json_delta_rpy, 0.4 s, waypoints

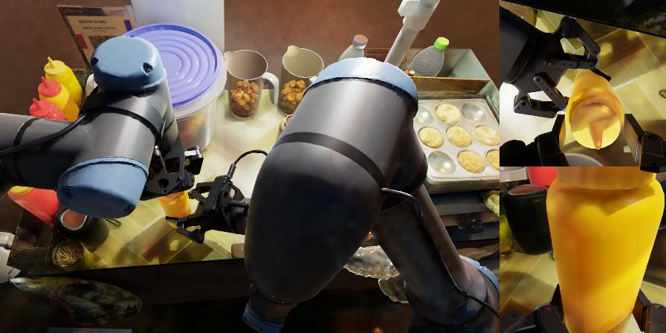R 328 155 66, 24 88 -41, 96 -27 -1, 58. L 327 152 181, 1 1 -100, -33 94 0, 55. Camera 56 24 743, 50 -4 -87, 2 -100 6

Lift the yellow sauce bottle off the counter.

{"right": {"position": {"x": -0.3, "y": 0.1, "z": -0.1}, "rotation": {"roll": -0.1, "pitch": -0.2, "yaw": -0.5}, "grip": 0.21}, "left": {"position": {"x": 0.0, "y": 0.0, "z": -3.3}, "rotation": {"roll": -0.1, "pitch": 0.1, "yaw": 0.0}}}
